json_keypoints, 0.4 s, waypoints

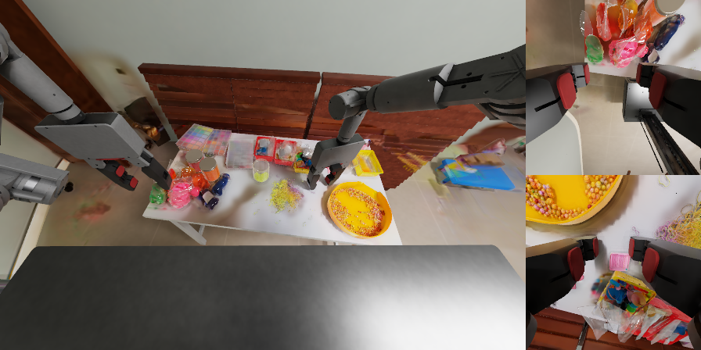R 583 -285 24, 0 0 -100, -26 97 0, 78. L 465 416 211, 1 -3 -100, -3 -100 3, 106. Base. Head 0 55. Camera 138 2 738, 57 0 -82, 0 -100 0
{"right": {"points": [583.4, -284.8, 143.9, 596.0, -332.5, 23.9, 570.4, -237.4, 23.9]}, "left": {"points": [463.4, 419.9, 330.6, 463.1, 352.9, 212.8, 467.1, 478.8, 208.6]}, "base": [0.0, 0.0, 0.000], "head": [-0.001, 0.958]}

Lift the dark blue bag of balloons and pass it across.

{"right": {"points": [604.9, -275.6, 144.7, 617.9, -319.5, 24.5, 591.4, -231.0, 24.8]}, "left": {"points": [463.2, 420.0, 330.6, 463.2, 352.8, 212.9, 467.1, 478.7, 208.5]}, "base": [0.0, 0.0, -0.003], "head": [0.000, 0.957]}
